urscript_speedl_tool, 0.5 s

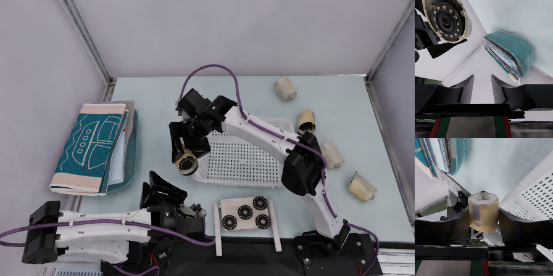R -124 789 429, -58 82 -1, 77 55 33, 63. L -208 753 335, -19 36 91, -54 74 -40, 45. Camera 959, -5 84 53, 100 6 0

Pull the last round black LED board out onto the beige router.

speedl(in_tool([0.025, -0.063, 0.049, 0.02, 0.12, 0.33]), a=5) # right
rq_move(192) # right
speedl(in_tool([0.021, -0.029, 0.017, 0.03, 0.00, 0.07]), a=5) # left
rq_move(126) # left
